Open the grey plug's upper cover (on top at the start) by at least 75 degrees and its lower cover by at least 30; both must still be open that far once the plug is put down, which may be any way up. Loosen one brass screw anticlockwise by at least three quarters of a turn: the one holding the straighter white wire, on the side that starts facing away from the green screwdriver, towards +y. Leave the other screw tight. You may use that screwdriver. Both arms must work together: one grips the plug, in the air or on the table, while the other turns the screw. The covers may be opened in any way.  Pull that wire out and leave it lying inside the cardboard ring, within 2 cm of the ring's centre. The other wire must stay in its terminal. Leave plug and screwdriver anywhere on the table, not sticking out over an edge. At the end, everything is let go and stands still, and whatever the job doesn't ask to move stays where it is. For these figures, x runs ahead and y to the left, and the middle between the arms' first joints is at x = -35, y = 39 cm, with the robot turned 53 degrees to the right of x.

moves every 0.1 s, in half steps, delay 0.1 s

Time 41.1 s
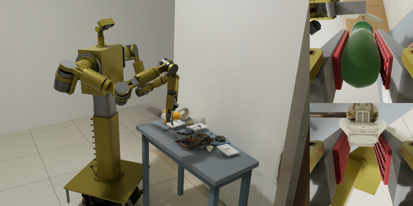C520 R522678658496596526487525404023e459614609 L533668692490525404490596526024e487676820

L500498497514472597490
L500498500514472597490
L500498500514472597490
L502498499514472597490
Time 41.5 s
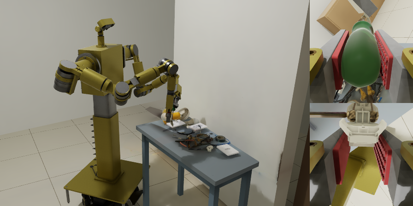C520 R522678658495596526487525404023e459614609 L533668692491529405421557525024e485677814

L502498499514472597490
L500496497514472597490e508494488
L500496497514472597490e513492497
L498500501515472599490
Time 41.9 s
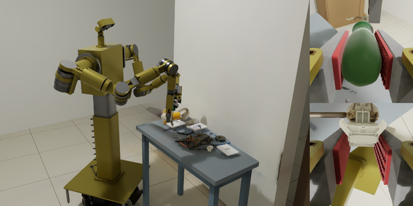C520 R522678658495596526487525404023e459614609 L533668692489531406402482506024e484676808

L500498500514472597490
L500498497514472597490e509492489
L500498497515472599490e514494501
L498502501514474597490
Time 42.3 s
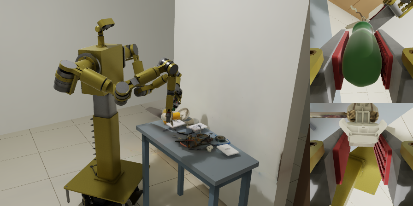C520 R522678658495596526487525404023e459614609 L533668692486532406444419481024e485675805

L500498500514472597490
L500498500515472599490e503498497
L500496497514472597490e506500510
L500500500514472597490
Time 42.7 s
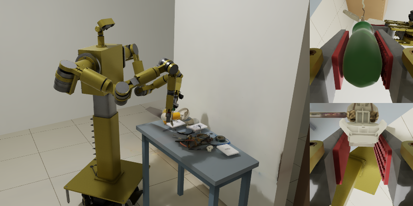C520 R522678658495596526487525404023e459614609 L532668692483529406522408467024e485674803

L500500500512472599490
L499498498513472600490e494504502
L499498498513472600490e499506514
L498502501515474596490
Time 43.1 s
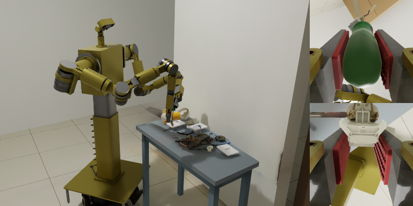C520 R522678658495596526487525404023e459614609 L532668692483526405585456472024e483675802

L500500500514472597490
L502498499515472599490e486506499
L499498498508484554490e499506514
L498502501501498507490
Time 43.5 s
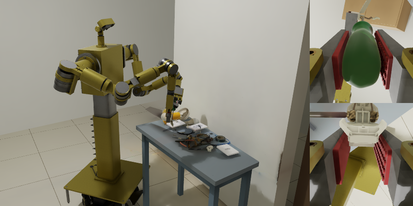C520 R522678658495596526487525404023e459614609 L533667692485524404596525491024e481675801

hold
hold
hold
hold
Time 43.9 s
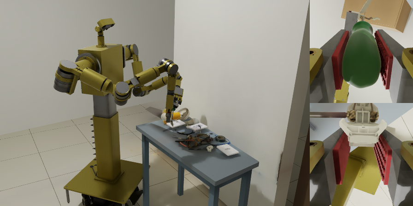C520 R522678658495596526487525404023e459614608 L533668692485523404596526491024e481676802

R498504489
R496506477
R496506477
R502474475
R506442473
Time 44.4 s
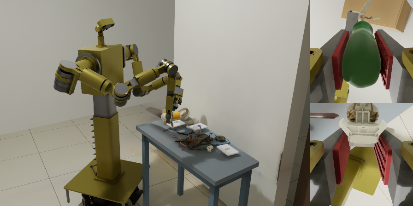C520 R522678655496596527488526404023e458613607 L532667692485523404596526491024e481676802

R513424481
R515418487
R512452495
R504486499
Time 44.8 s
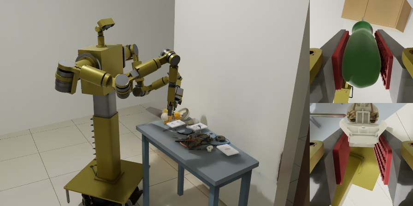C520 R524663651496596527488526404023e460603608 L532667692485523404596526491024e481676802

hold
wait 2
L500500500493510456490
L500500500485522410490
L500502500484524400490e528502556
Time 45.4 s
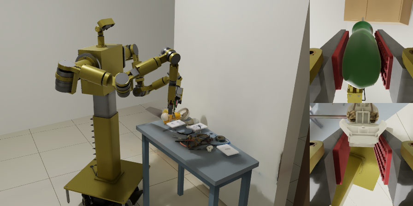C520 R525662651496596527488526404023e460602608 L532667692484523404599501484024e482676804

L500502500484524400490e526500557
L497506503485524398490
L500502503484524400490
L501500502484524400490
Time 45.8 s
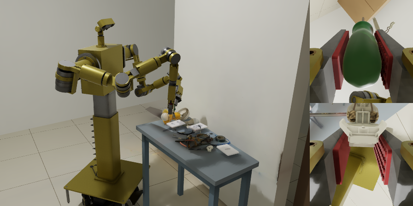C520 R525662651496596527488526404023e460602608 L532667692484523404564428473024e486676813

L500502500485524401490
L500502500485524398490
L501502502484524400490
L498502501484524400490
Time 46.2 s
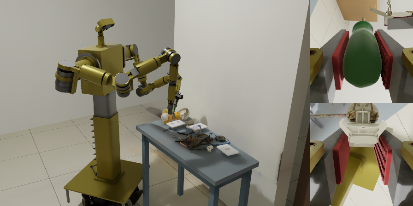C520 R525662651496596527488526404023e460602608 L532668692484523404487403479024e489675818

L500500500484524400490
L500502500484524403490
L501500502484524400490
L501502502484524400490
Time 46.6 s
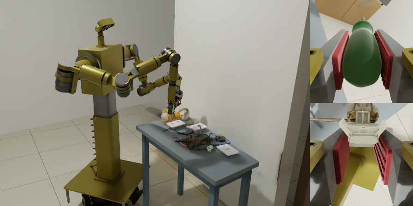C520 R525662651496596527488526404023e460602608 L532667692484523404419441499024e491674821

L500502500485524401490
L500500500484524400490
L498500501484524400490
L498500501492512446490
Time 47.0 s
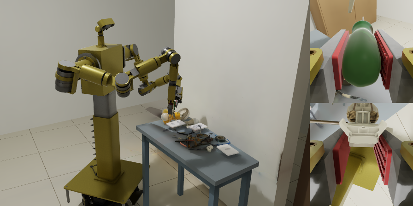C520 R525662651496596527488526404023e460602608 L532668692484524404404518520024e493673824

L500500500498502491490
hold
hold
hold
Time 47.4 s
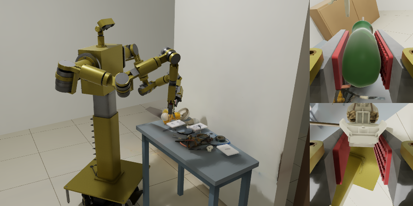C520 R525662651496596527488526404023e460602608 L532667692484523404408532523024e493673825

L496504498e496502501
L482510492494500502490e479514500
L463520485488498505490e455526500
L447528480485496508490e432536501
L435534477480494510490e409542500
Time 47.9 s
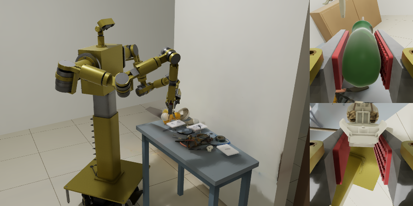C520 R525662651496596527488526404023e460602608 L527671690485518403407531520024e486677825

L429536477477488513490e388542503
L429540483479482516490e371538504
L431542491480478517490e358528505
L438544499482472519490e348516506
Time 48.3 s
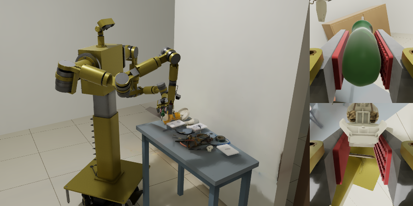C520 R525662651496596527488526404023e460602608 L513678686495501400403525505024e462685826

L447548509486466520490e341502507
L455556521492462521490e341486507
L462562533499460523490e348472506
L466568543506460522490e357460504
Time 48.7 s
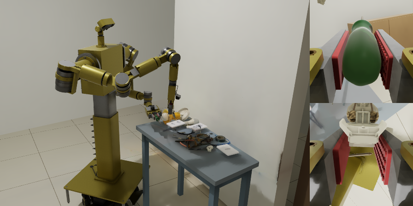C520 R525662651496596527488526404023e460602608 L504688688523493403404512477024e430684827

L467572550510462520490e371450502
L468572552512468519490e391448500
L470570553513472518490e408448498
L473558548515476517490e426452498
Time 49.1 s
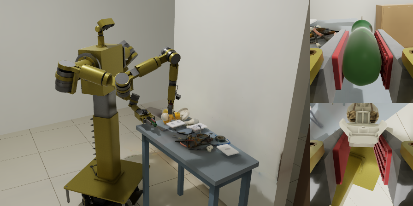C520 R525662651496596527488526404023e460602608 L497703699548505412412503452024e405675827

L476546537512484514490e446462499
L484524522505490506490e472478498
L494510508e489492499
hold
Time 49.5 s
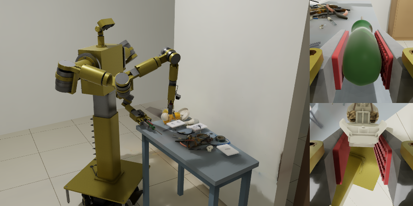C520 R525662651496596527488526404023e460602608 L494710705557513419418501443024e395668827

hold
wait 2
L500508500e508506509
L499522498501502502490e511508504
L500530500e508506491
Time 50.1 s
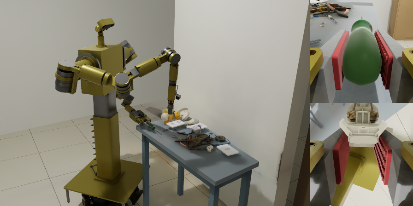C520 R525662651496596527488526404023e460602608 L494711705557514419418500443024e395669827

L503522503e504502489
L504510502e503502495
hold
hold
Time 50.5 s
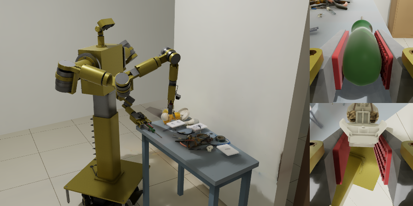C520 R525662651496596527488526404023e460602608 L494715706556514418418500443024e396669826

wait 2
L500500500499498498518e492494488
L500500500499498498518e492494488
L501502502501500502517
L500498500500500500506
